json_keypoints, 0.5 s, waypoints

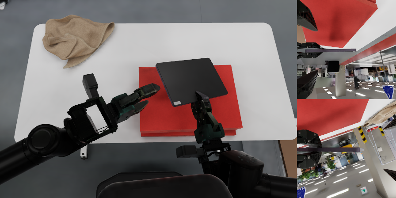R 395 -172 201, 98 16 -9, 14 -35 93, 10. L 381 -35 254, 45 -81 -37, 14 -34 93, 96. Camera 147 15 884, 33 -3 -95, -3 -100 2
{"right": {"points": [277.0, -190.8, 211.4, 392.9, -166.9, 186.8, 397.1, -177.3, 214.5]}, "left": {"points": [326.5, 62.9, 298.6, 388.7, -54.5, 308.2, 372.8, -14.8, 200.8]}}

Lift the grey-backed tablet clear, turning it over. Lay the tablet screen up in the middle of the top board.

{"right": {"points": [277.8, -190.3, 212.6, 394.5, -168.1, 193.2, 397.2, -175.1, 211.8]}, "left": {"points": [329.1, 57.6, 296.9, 388.5, -53.1, 288.2, 378.1, -26.9, 217.4]}}
